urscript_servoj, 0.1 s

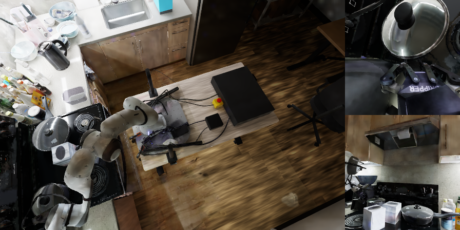R joints 34 52 7 -66 -44 117 -40, 690 401 69, 42 -35 -83, -90 -26 -35, 39. Camera -43 474 1254, -13 -36 -93, -94 35 0
servoj([0.5986, 0.9031, 0.1232, -1.1532, -0.7717, 2.0489, -0.7015])
rq_move(141)

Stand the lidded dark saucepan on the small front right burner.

servoj([0.6748, 0.7549, 0.0880, -1.3311, -0.8843, 1.9890, -0.6949])
rq_move(255)
